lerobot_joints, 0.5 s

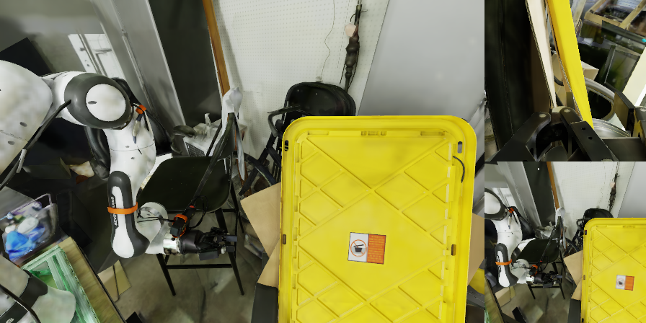R joints 8 59 -2 -134 -114 85 -8, 436 -211 -32, 52 -85 3, -80 -48 36, 46. Camera 200 -497 544, 61 54 -58, 62 -78 -8
{"j1.pos": 7.7, "j2.pos": 58.7, "j3.pos": -1.7, "j4.pos": -133.7, "j5.pos": -113.9, "j6.pos": 84.7, "j7.pos": -7.8, "grip.pos": 52}

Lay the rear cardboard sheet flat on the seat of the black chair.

{"j1.pos": 9.1, "j2.pos": 64.2, "j3.pos": -4.4, "j4.pos": -127.0, "j5.pos": -116.1, "j6.pos": 83.3, "j7.pos": -13.0, "grip.pos": 53}
